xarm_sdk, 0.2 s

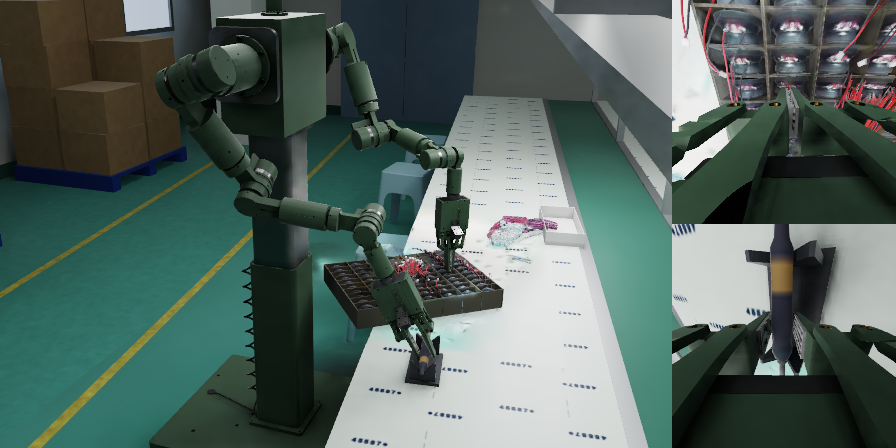R 540 -247 45, 40 18 -90, -90 -12 -42, 25. L 505 220 75, 0 0 -100, -78 -62 0, 1. Base. Camera 825 -1670 898, -32 88 -34, 94 34 0
right.set_servo_cartesian([539.8, -246.8, 44.5, -154.8, 6.5, -79.6])
right.set_gripper_position(254)
left.set_servo_cartesian([505.1, 220.4, 74.5, -179.9, 0.1, -51.6])
left.set_gripper_position(7)
base.move(0.0, 0.0, 0.0)

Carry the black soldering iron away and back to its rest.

right.set_servo_cartesian([539.5, -247.2, 55.0, -154.9, 6.5, -79.8])
right.set_gripper_position(128)
left.set_servo_cartesian([505.2, 220.5, 74.7, -180.0, 0.1, -51.6])
left.set_gripper_position(0)
base.move(-0.1, 0.2, 0.0)
